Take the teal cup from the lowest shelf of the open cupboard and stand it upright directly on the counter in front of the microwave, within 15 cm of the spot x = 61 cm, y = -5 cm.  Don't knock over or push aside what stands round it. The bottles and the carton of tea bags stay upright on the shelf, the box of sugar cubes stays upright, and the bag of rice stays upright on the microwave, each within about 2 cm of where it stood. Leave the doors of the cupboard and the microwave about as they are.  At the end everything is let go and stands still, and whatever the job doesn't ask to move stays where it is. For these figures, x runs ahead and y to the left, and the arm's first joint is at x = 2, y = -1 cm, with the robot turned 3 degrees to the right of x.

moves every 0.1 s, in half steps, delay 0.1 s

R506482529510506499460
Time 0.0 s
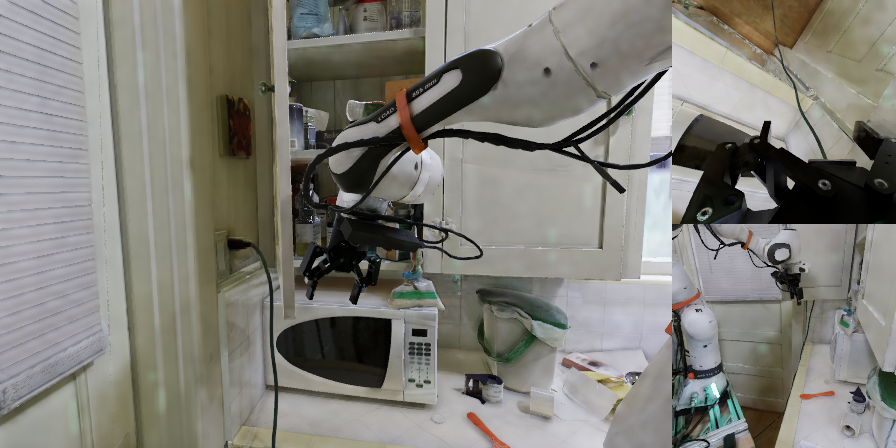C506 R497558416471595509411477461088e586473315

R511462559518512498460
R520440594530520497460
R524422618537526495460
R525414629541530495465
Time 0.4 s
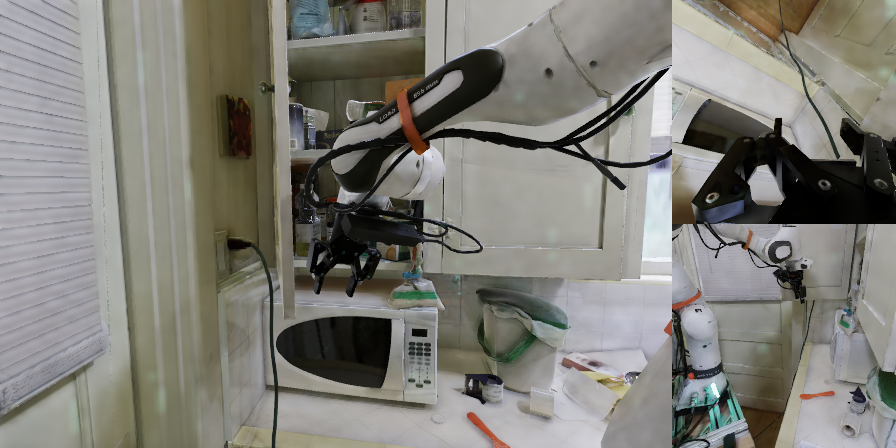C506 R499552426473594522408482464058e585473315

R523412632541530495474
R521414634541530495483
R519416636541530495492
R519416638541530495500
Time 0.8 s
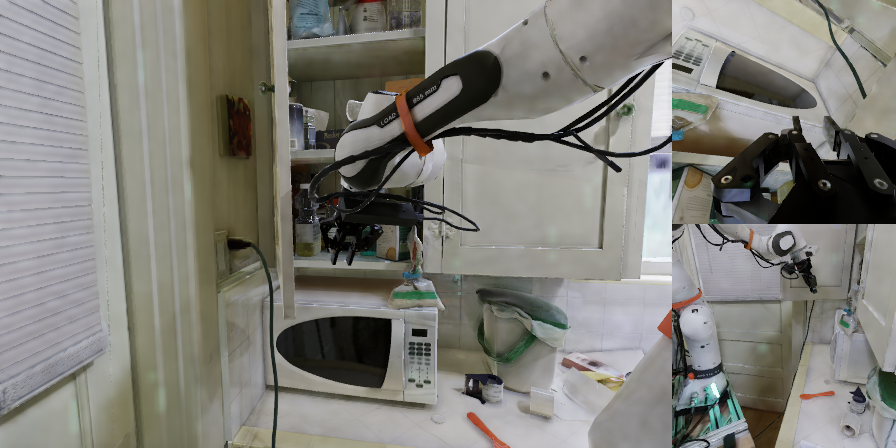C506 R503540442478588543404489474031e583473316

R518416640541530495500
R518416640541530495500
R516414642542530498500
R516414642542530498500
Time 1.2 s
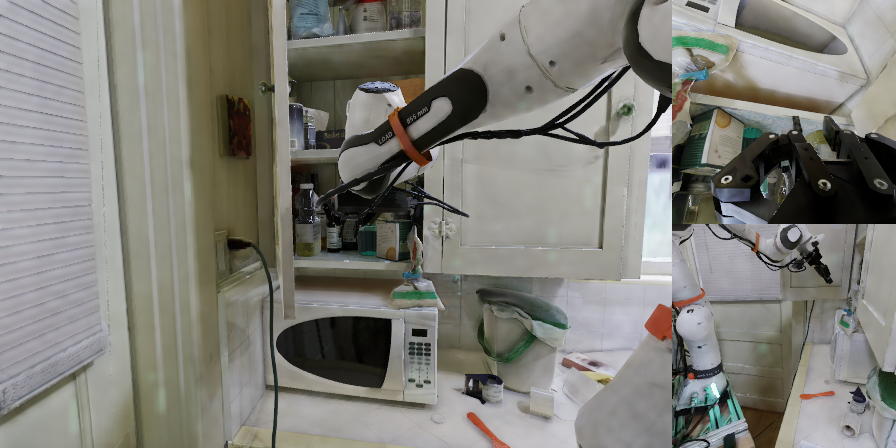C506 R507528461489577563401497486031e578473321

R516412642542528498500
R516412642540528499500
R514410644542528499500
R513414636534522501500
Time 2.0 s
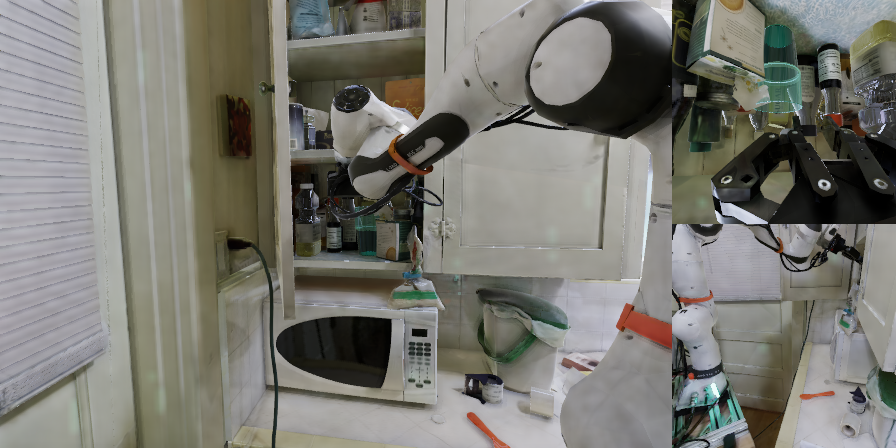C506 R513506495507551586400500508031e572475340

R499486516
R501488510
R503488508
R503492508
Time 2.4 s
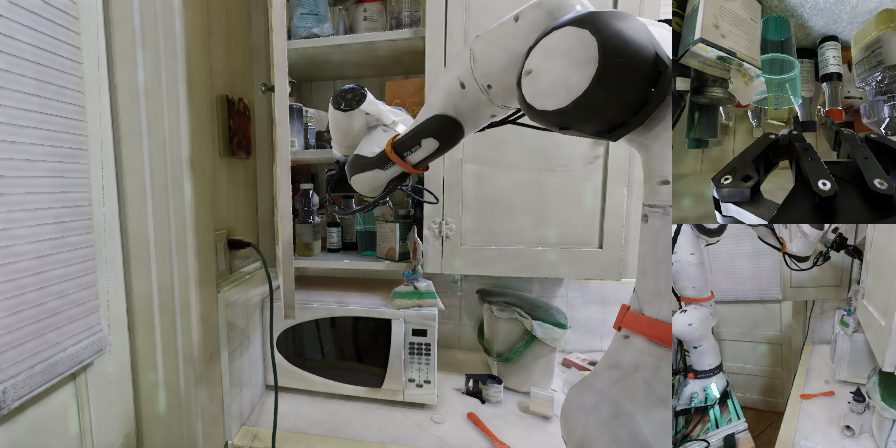C506 R513505497508551586400500509031e572476343

R503496506
R502500504
hold
hold
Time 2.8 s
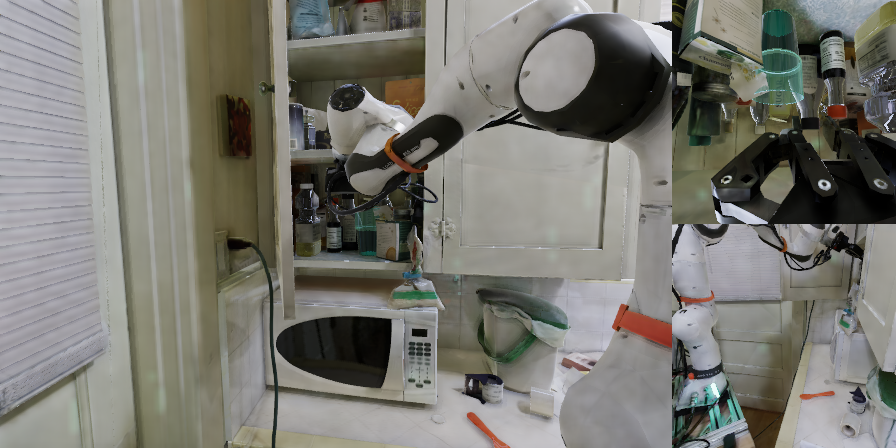C506 R513504498509550586401500510031e571476344

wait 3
R502512518
R503522538496500500500
R505536559
R504544575494498501500
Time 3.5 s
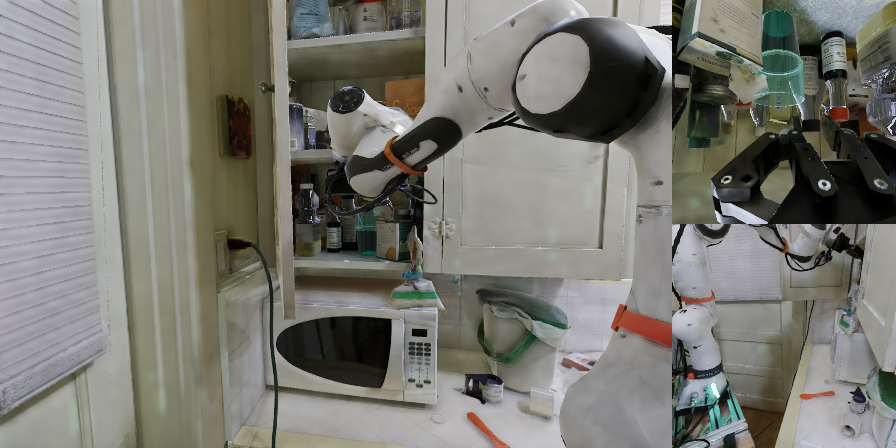C506 R514506500509551586401500511031e571477346

R502546576
R500542576
R499536566
R495530560
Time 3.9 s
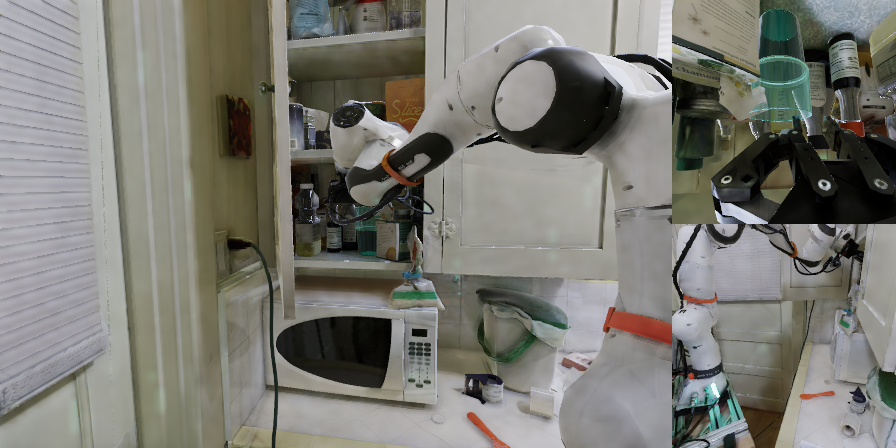C506 R515513510510553584401499512031e570480355

R494524550500494498500
R493518542502494498500
R491512531502494498500
R492508525502494498500
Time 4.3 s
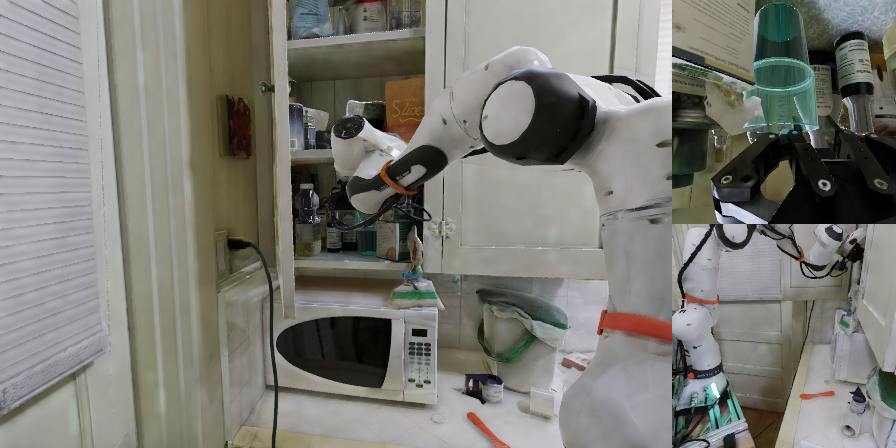C506 R516518516510554584401499513031e570484361

R491504517502494498469
R489500511502494498469
R489498507502494498472
R490496505502494498481
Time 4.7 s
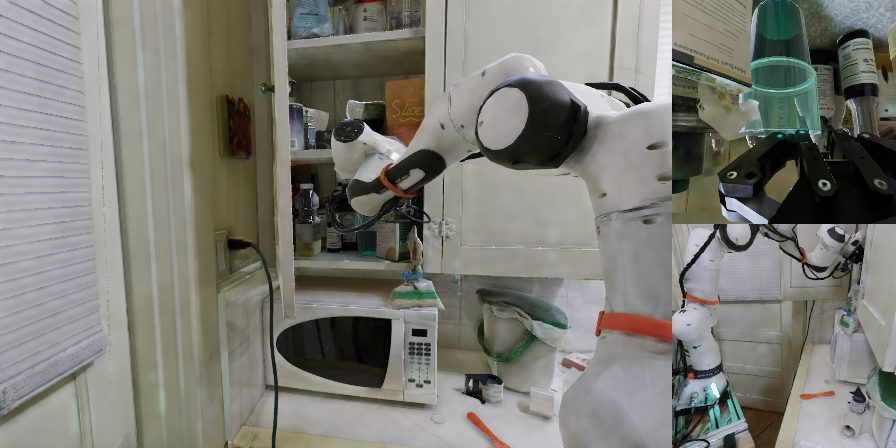C506 R516519518511554584401499513010e570485363

R490498503502494498490
R490498503502494498492
R492498503500494498492
R494500501500494498492
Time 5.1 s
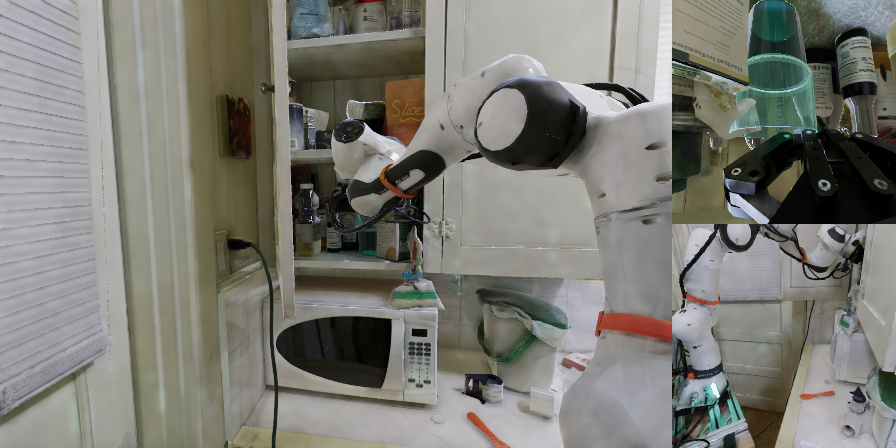C506 R516519518510553584401499512008e570485363

R496500502
hold
hold
hold
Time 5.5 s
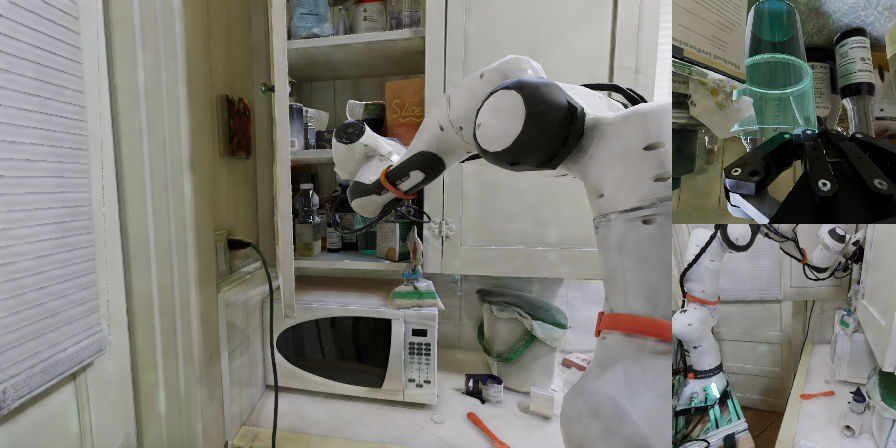C506 R515519519508553585400500510008e569485363

R486488497
R474478496
R466476493
R469482491
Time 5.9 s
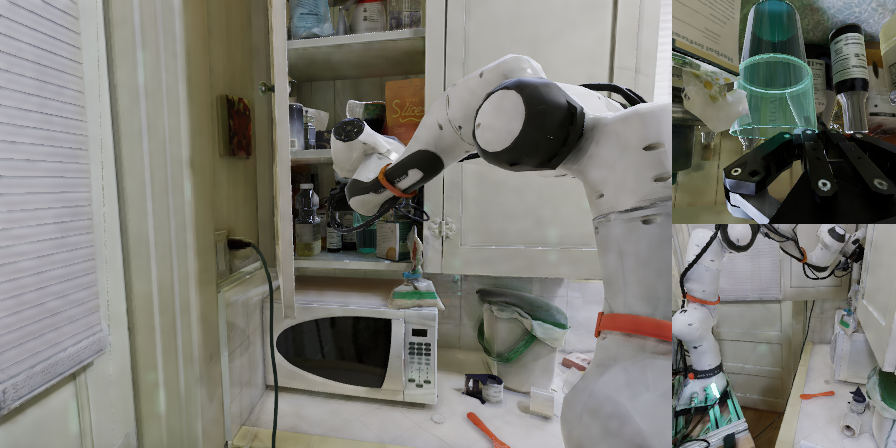C506 R513517519507552585400500508008e569485363

R475492492
R482496495
R486498495496504500492
R486498495496504500492
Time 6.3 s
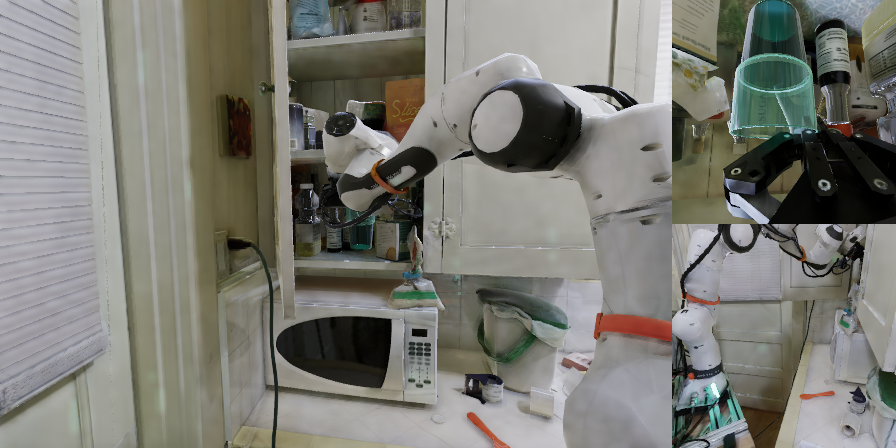C506 R508514518507552585400500508008e567485363

R487498493496504500492
R489500493496504500492
R494500496496504500492
R500502498496506502492
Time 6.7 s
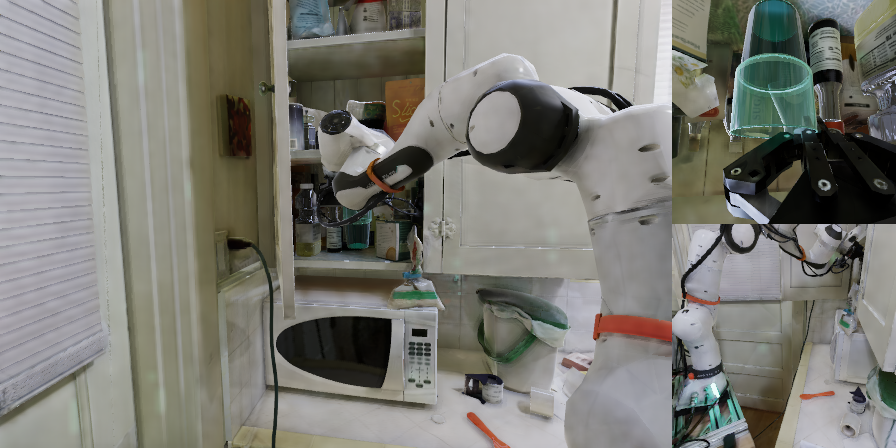C506 R506513517507552585400500508008e567486364

R502504498496506502492
R502504498
R502504496
R500504496
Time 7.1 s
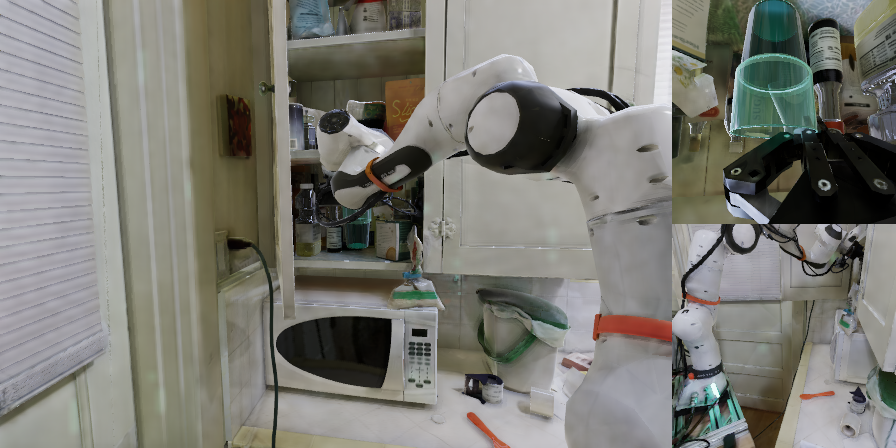C506 R506513517508553585400500509008e566486364

hold
hold
hold
hold
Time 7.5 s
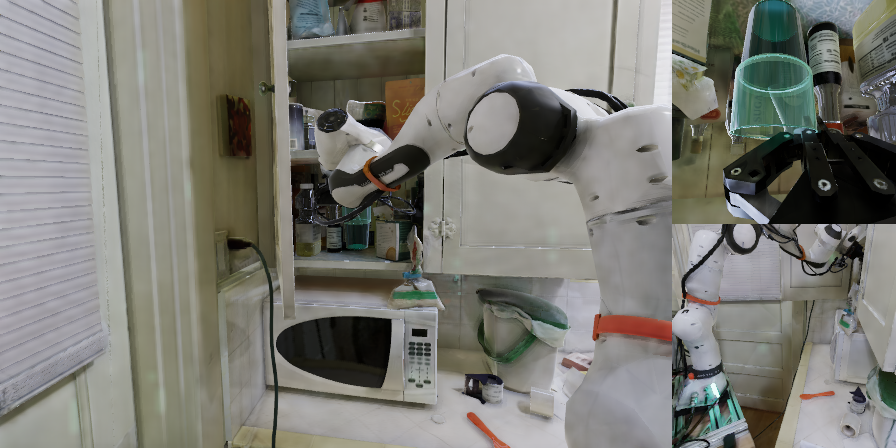C506 R506514517509553584401500510008e566486364

hold
R488496479500498500492
R471492457498496502492
R464490421494492501492
R467488387492492501492
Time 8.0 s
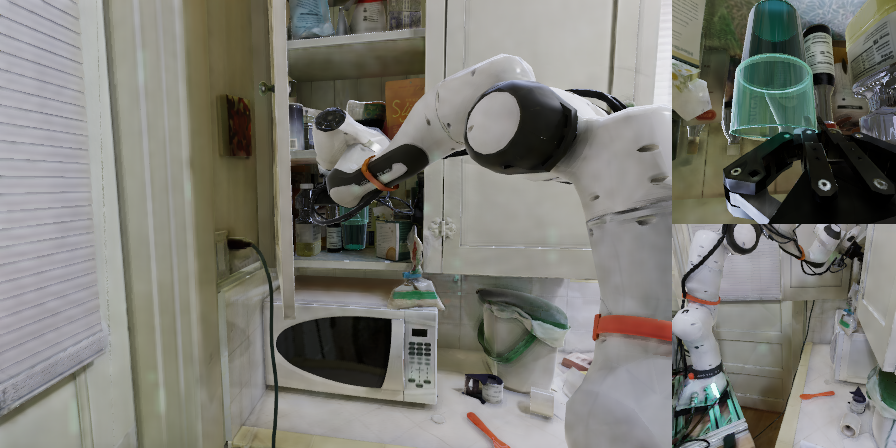C506 R502513515507554584400499509008e566486363

R492492355490490497493
R516498333490488495493
R537514322491490493493
R549528319492492495493
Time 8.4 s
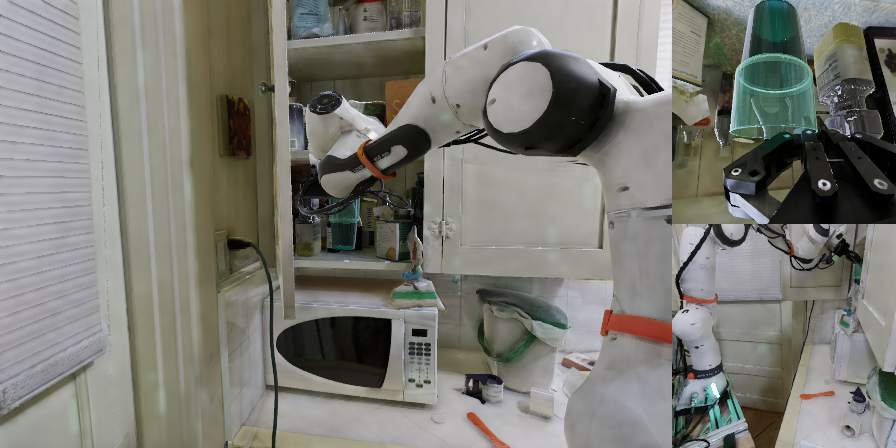C506 R496511499501558581400496504008e567480352

R559558326496498496493
R564580335
R567604349500504498493
R568616359502506500493
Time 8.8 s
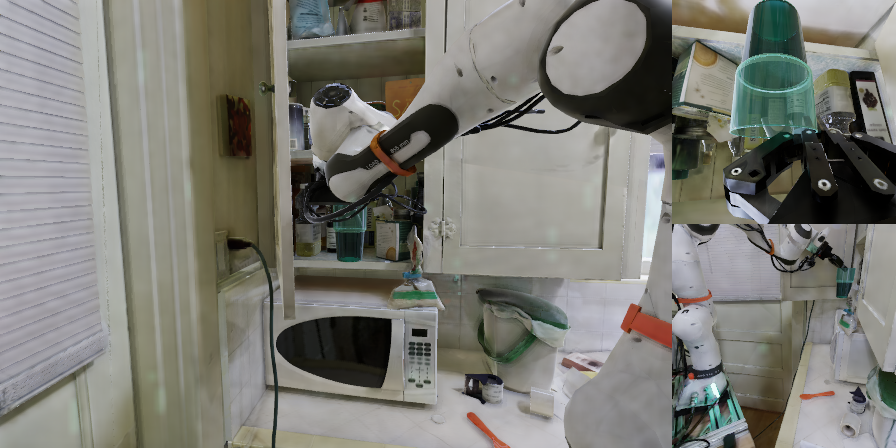C506 R501519475501562579400499502008e572474332

R562628381504508500493
R557636396506508499493
R546644424506508500493
R539650447506506500493
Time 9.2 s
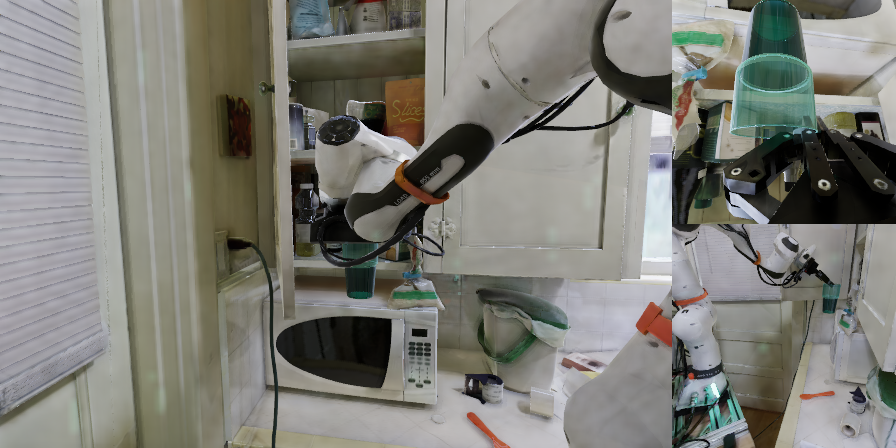C506 R505536462504562578400499506008e573473322

R531654468506506500493
R522656482504504502493
R513662491502504504493
R506664495500504504493
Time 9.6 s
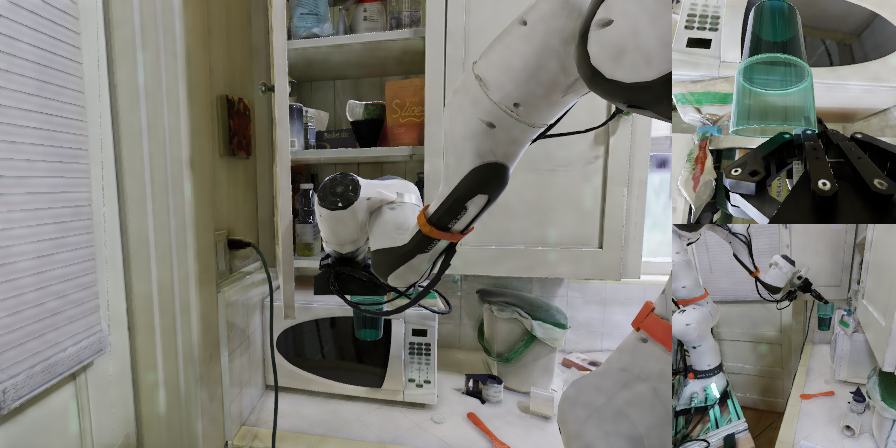C506 R509561457509560580401500511008e571474327

R504666496
R504666498
R502660498
R500654500
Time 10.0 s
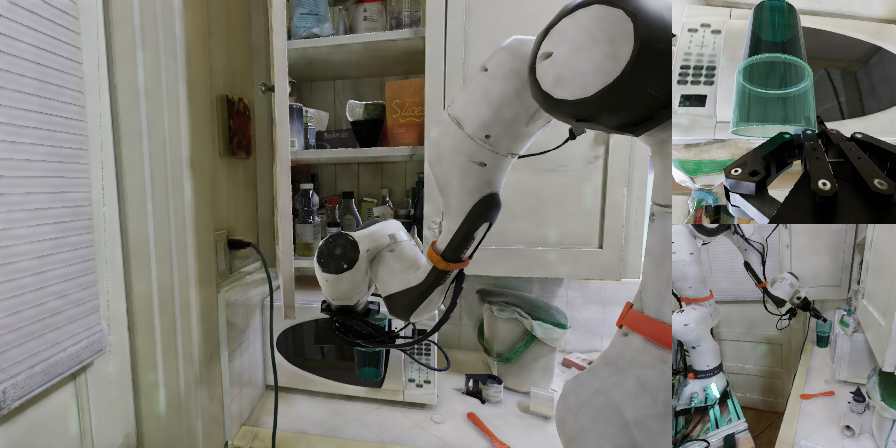C506 R510583457511560579401500513008e569476339

R496634500
R492618501
R488588499
R488566497
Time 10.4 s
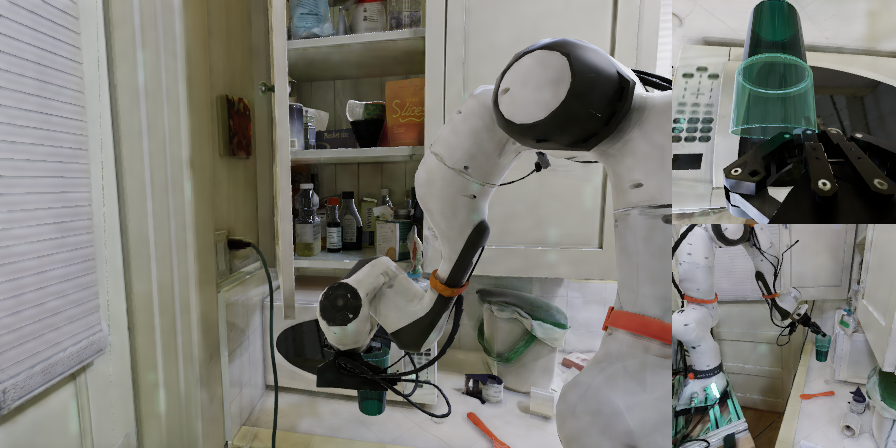C506 R511602457511561579401500514008e568481354

R490538497
R494520496
R496508496
R499502494
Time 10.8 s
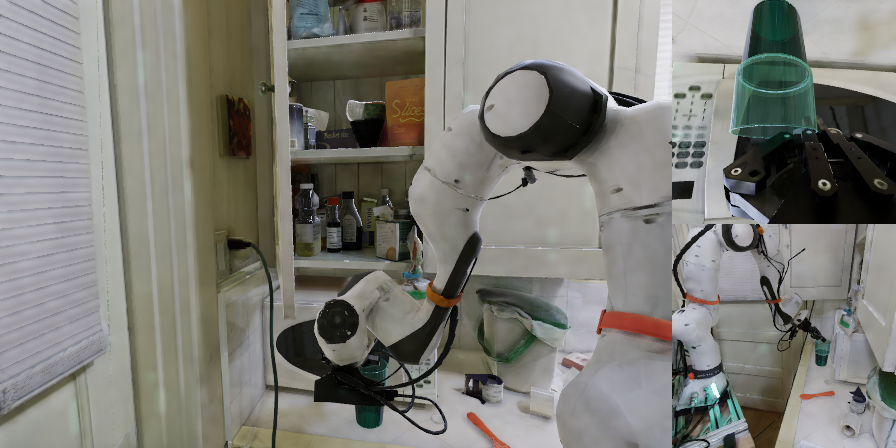C506 R510608458511561578401499514008e567484360

R499502492
R501504492
R503504490
R505506490
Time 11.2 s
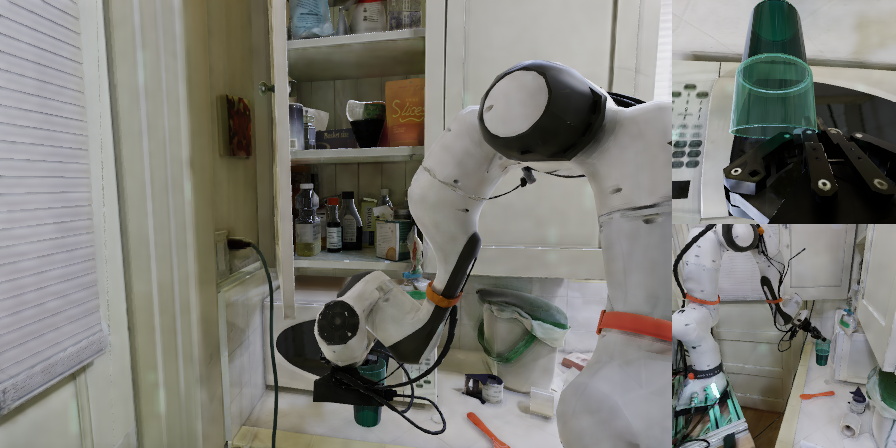C506 R509608458510560579401499513008e567484360

R507504491
R505502492
R504500494
R504500494
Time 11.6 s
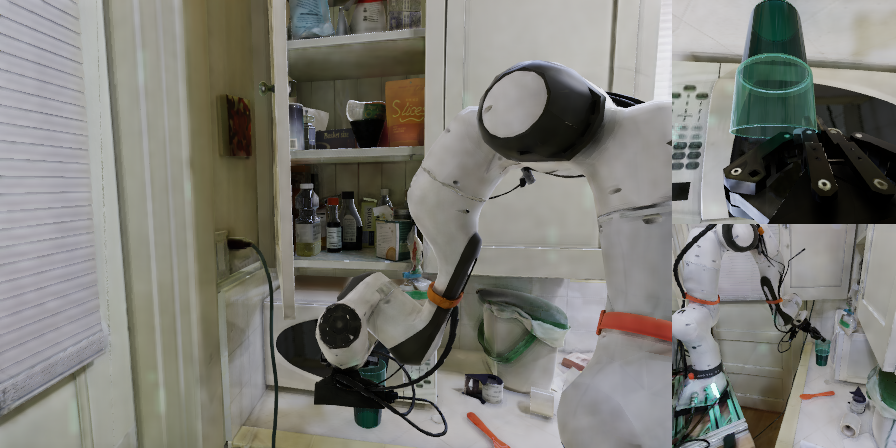C506 R509609458509560580401499512008e567484360

R504500494
R504500494
R504500496
R502500496
hold
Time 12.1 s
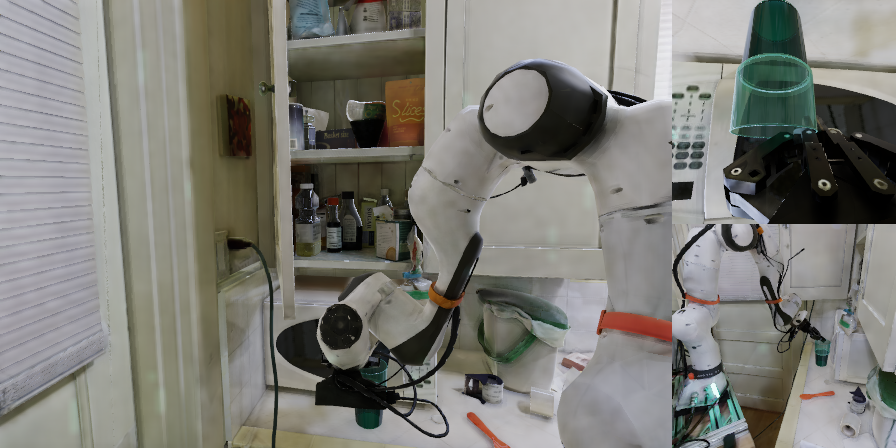C506 R510609457509560580401499512008e567483360

hold
hold
hold
R498500500500500502524
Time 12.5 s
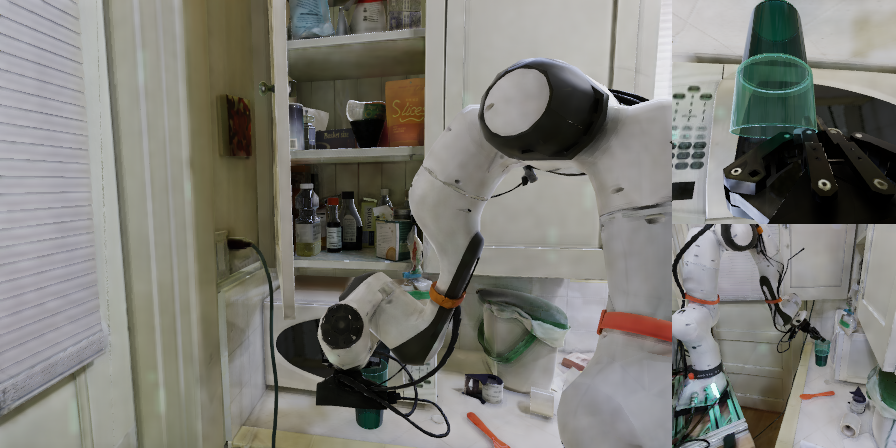C506 R510609457509560580401499512008e567483359

R498500500500500502524
R498500502500500500523
R500498504500500500514
R500498504500500500506
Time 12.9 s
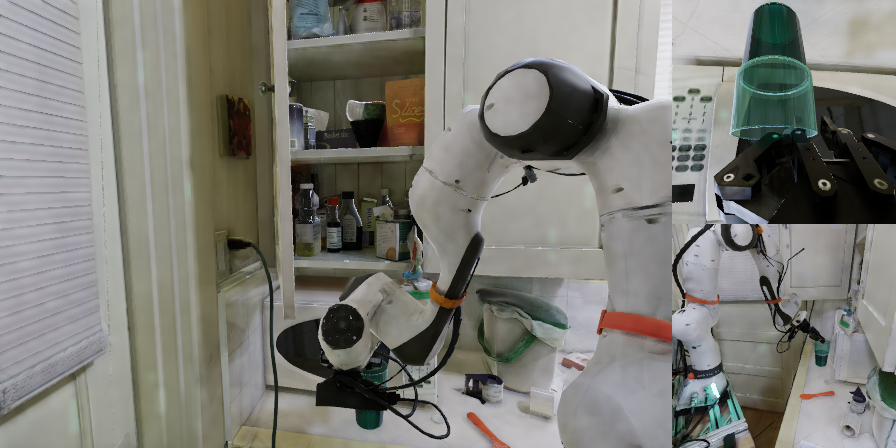C506 R510609456509560579401499512029e567483359

R500498504
R500498504
R500498504
R500498504
R500498504
R500498504
R498498504
R497478486
R495460467
R493432437
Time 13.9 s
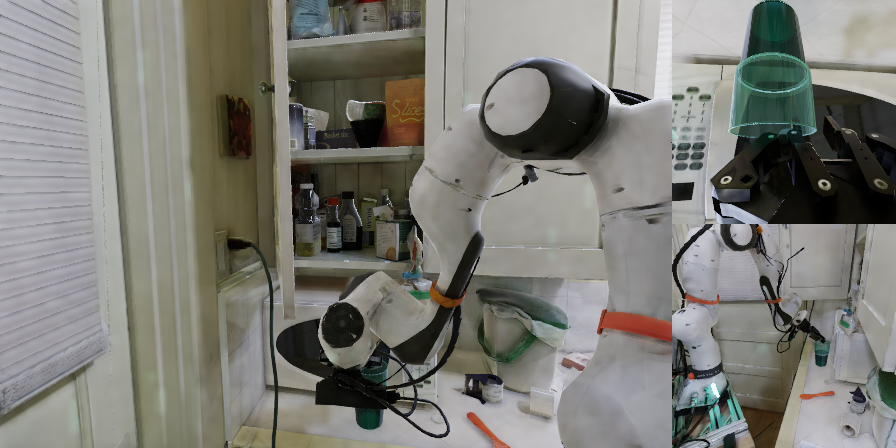C506 R509608457508560579401498512032e567482358

R495410411
R500402400
R505400396505500492500
R512430423505500492500
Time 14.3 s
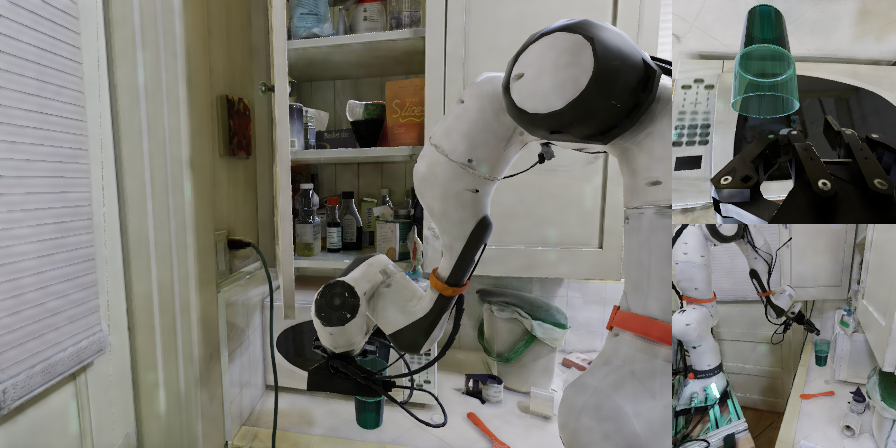C506 R506597448507562578401496512032e567478346

R516460447503502492500
R521486470500502494500
R516504481499502494500
R511510487496500496500
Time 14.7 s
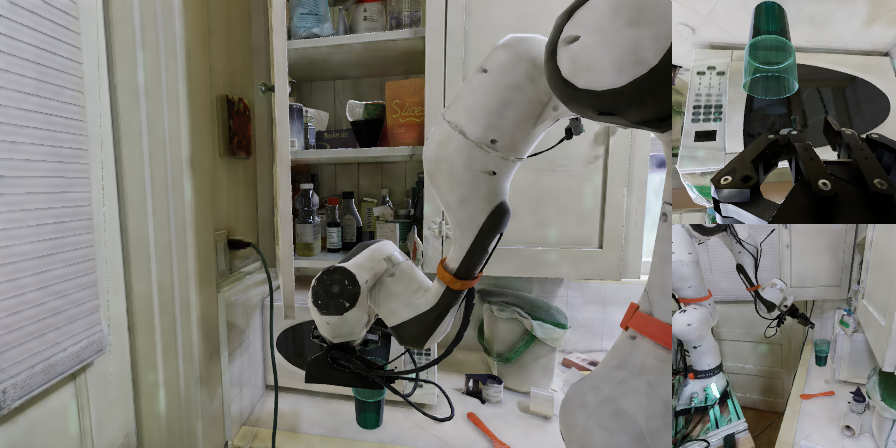C506 R507589441508559580401496512032e568475333

R509510489496500496500
R505506490
R502502494
hold
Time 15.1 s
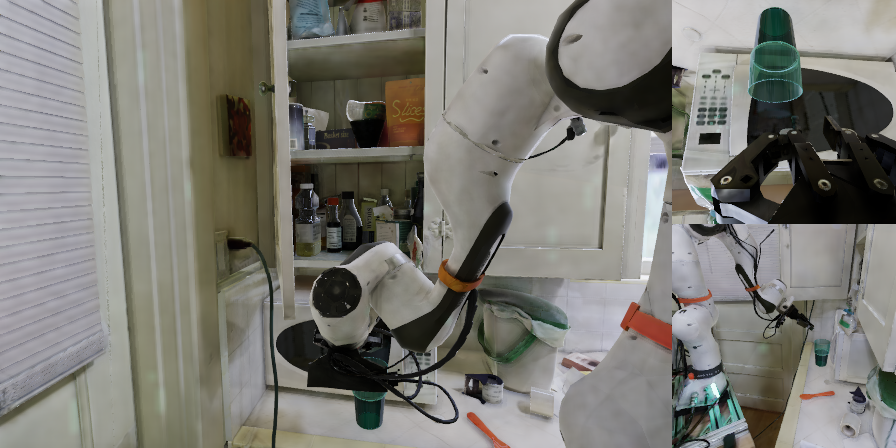C506 R508590440509560579401498513032e568475332

R500496498
hold
hold
hold
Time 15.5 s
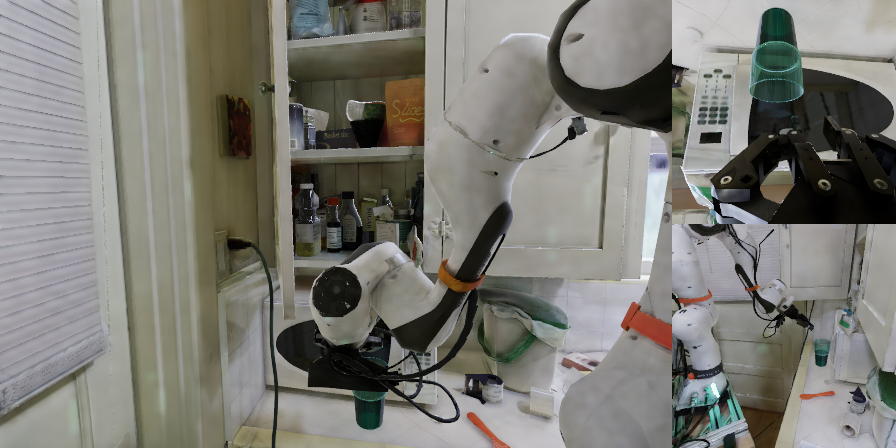C506 R508590440509560579401499512032e568474332

hold
hold
hold
hold
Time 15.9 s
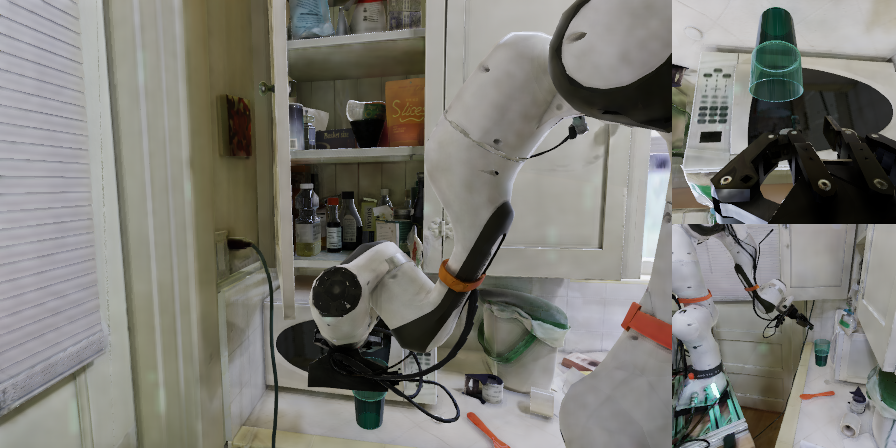C506 R508590440509560579401499512032e568474331

hold
hold
hold
hold
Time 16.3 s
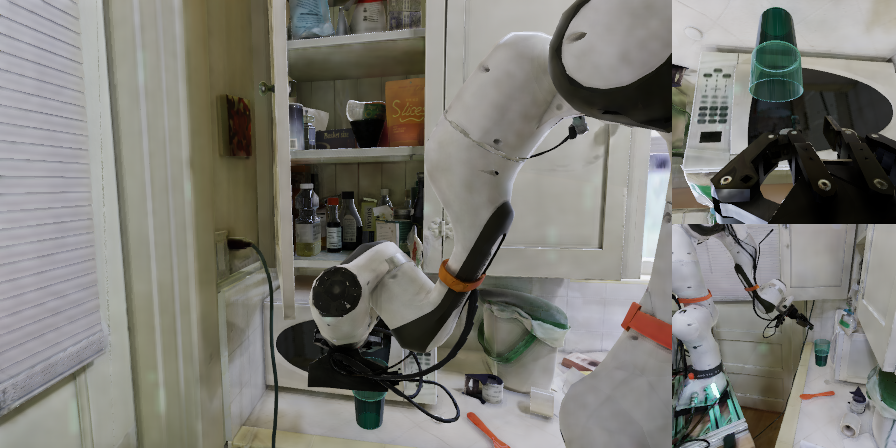C506 R508590440509560579401499512032e568474331

hold
hold
hold
hold
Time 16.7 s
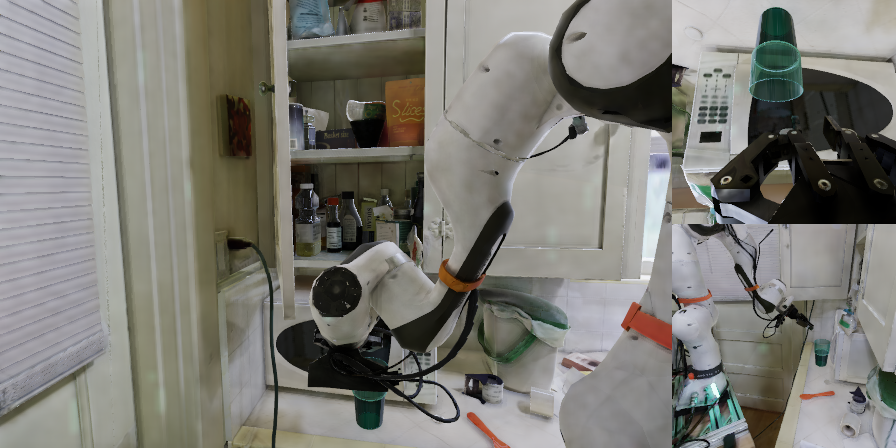C506 R508590440509560579401499512032e568474331

done
